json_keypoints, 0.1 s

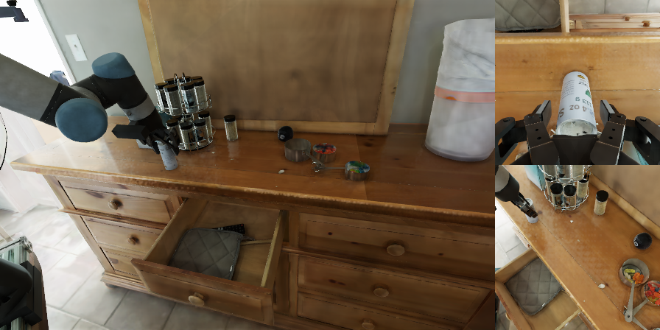R 469 151 64, 27 20 -94, -57 82 1, 59. Camera 284 -554 405, 48 70 -53, 78 -61 -9
{"arm": {"points": [436.9, 127.1, 177.5, 492.1, 118.1, 64.1, 446.7, 183.1, 64.6]}}

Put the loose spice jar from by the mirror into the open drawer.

{"arm": {"points": [435.6, 127.0, 197.8, 494.8, 114.3, 85.2, 444.2, 186.9, 85.1]}}
